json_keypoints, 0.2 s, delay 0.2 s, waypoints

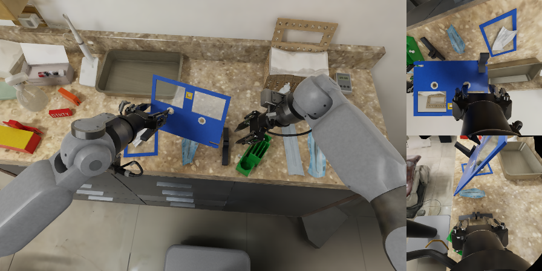R 529 -57 93, 1 51 -86, 100 1 2, 42. L 555 187 195, 74 -24 -63, 28 96 -3, 59. Camera 176 24 821, 43 3 -90, 8 -100 0
{"right": {"points": [527.3, -118.8, 196.2, 497.5, -57.6, 92.6, 559.7, -56.7, 93.9]}, "left": {"points": [466.6, 215.3, 270.3, 566.5, 224.8, 193.5, 544.0, 148.9, 195.7]}}

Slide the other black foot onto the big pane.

{"right": {"points": [532.6, -116.8, 188.9, 500.5, -57.3, 84.9, 562.9, -56.3, 85.0]}, "left": {"points": [459.5, 232.1, 260.8, 562.6, 222.8, 197.2, 549.1, 187.2, 192.1]}}
